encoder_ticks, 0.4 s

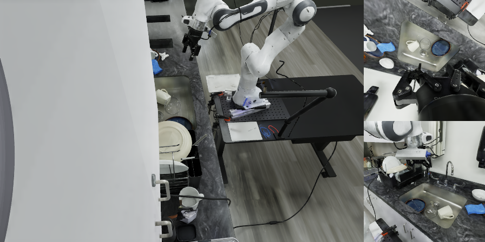R joints 6 -44 -10 -149 1 123 -27, 399 -10 315, 30 11 -95, -40 92 -2, 81. Camera 498 1080 1069, -4 -63 -78, -100 6 0
2116,1543,1938,355,2055,3444,1741,81

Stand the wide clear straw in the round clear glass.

2181,1474,1966,283,2089,3509,1714,77
